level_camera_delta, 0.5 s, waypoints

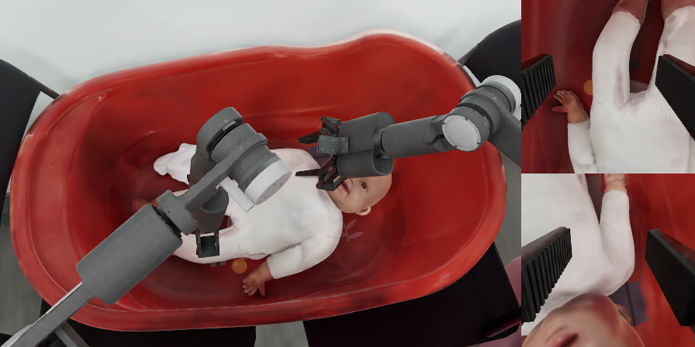R 75 938 455, -53 80 27, 8 -27 96, 51. L -98 941 328, -16 99 -1, -17 -2 98, 67. Camera 1104, 0 91 41, 100 0 0

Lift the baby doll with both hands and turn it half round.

R448552515501498502501 L522551508500499500501
